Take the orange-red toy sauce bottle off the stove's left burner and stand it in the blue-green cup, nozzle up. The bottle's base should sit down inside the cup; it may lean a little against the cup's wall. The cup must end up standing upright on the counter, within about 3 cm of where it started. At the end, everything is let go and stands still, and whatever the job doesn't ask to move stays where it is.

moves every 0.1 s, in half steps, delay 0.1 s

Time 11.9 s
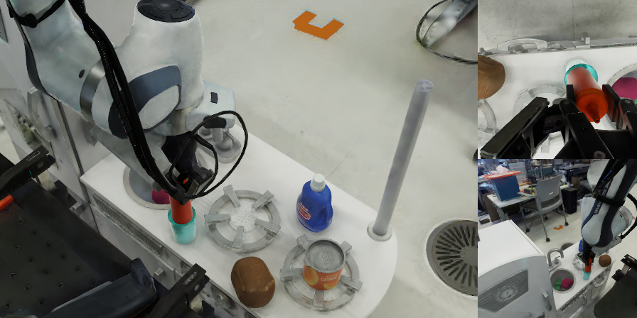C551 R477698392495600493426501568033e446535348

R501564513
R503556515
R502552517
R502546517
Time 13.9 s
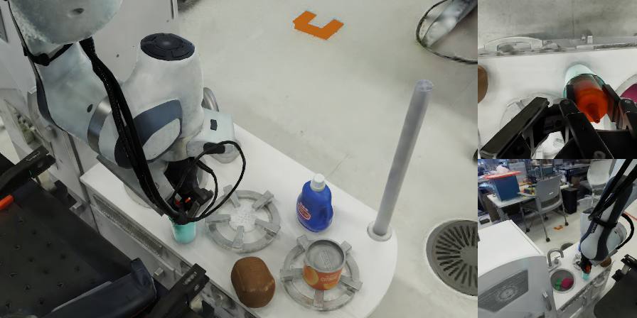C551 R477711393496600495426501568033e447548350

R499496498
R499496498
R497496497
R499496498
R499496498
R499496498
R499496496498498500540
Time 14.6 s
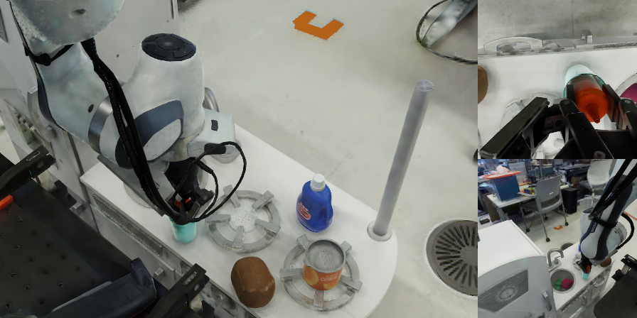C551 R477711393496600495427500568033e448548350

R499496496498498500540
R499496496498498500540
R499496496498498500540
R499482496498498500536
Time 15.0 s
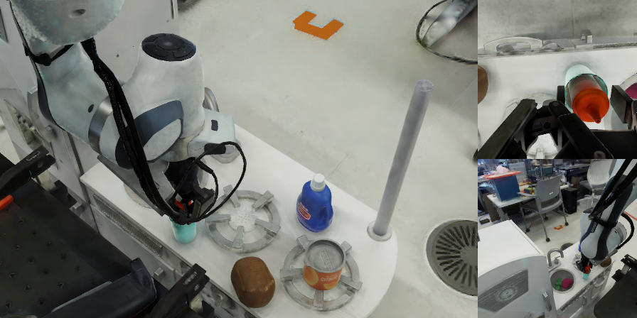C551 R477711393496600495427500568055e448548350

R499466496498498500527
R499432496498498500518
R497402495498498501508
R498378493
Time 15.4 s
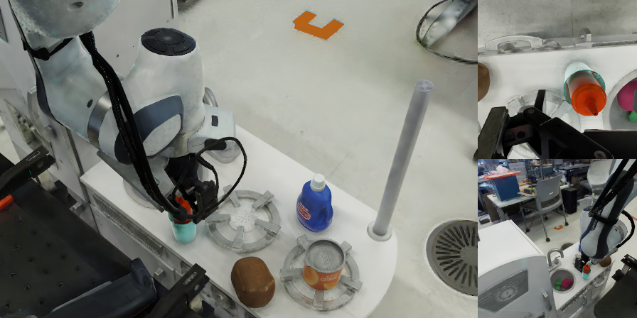C551 R477709394496600496427500568087e448546350

R495366488
R492382484
R491402479
R491438477
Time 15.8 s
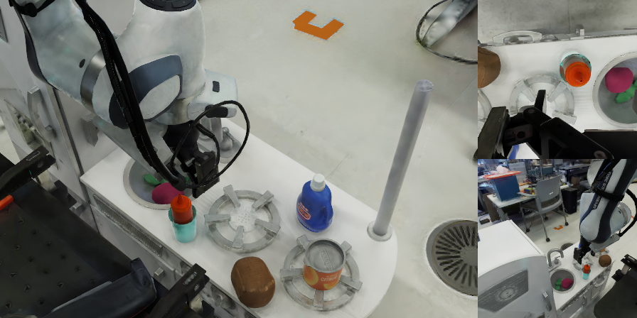C551 R478694396496600497427499568087e446533347

R493466480
R496486483
R497494485
R500496490
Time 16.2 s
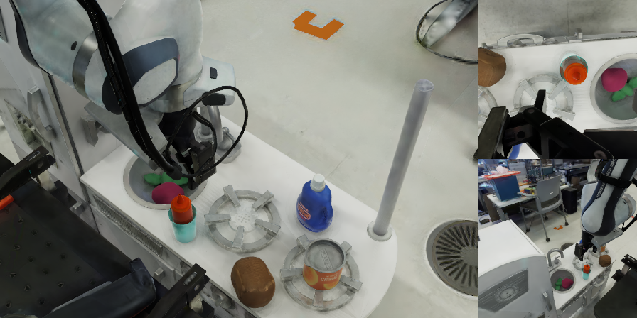C551 R476687394495600496427499568087e445526345

R502494492
R501494496
R500494498
R500496498
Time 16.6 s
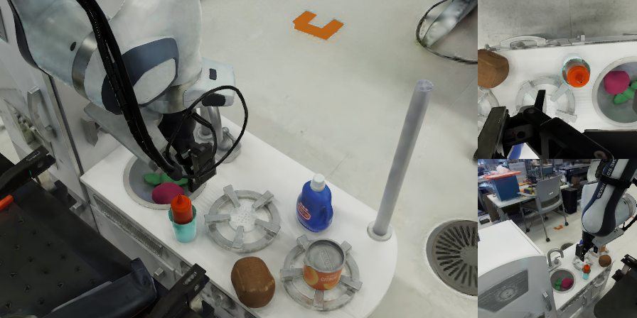C551 R476687393495600495426500568087e445526345

hold
hold
hold
hold
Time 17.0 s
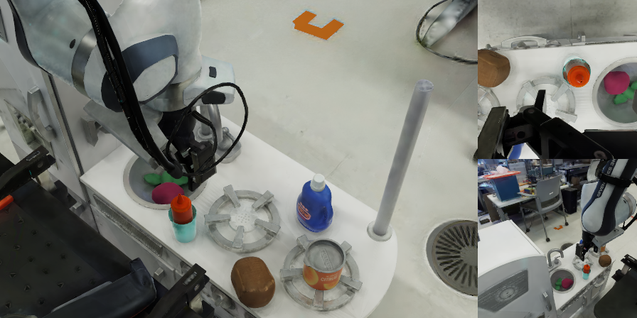C551 R477686393495600494426501567087e444525345

hold
hold
hold
hold
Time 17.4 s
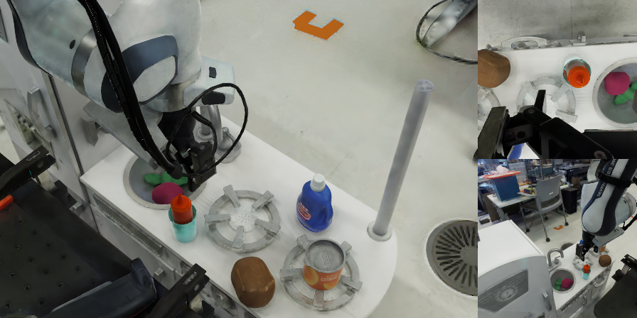C551 R476686393495600494426501567087e444525345

hold
hold
hold
hold
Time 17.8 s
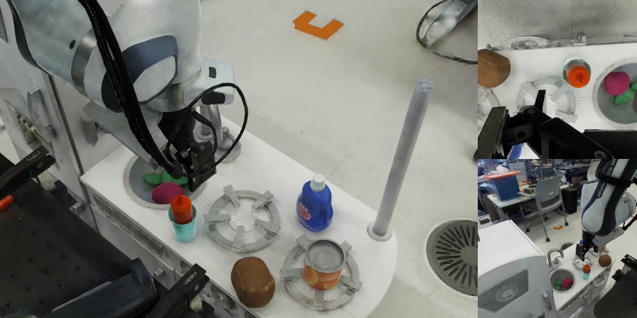C551 R476686393495600494426501567087e444525345

hold
hold
hold
hold
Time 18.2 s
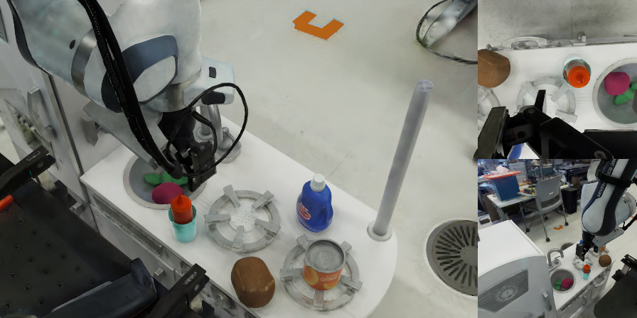C551 R476686393495600494426501567087e444525345

done
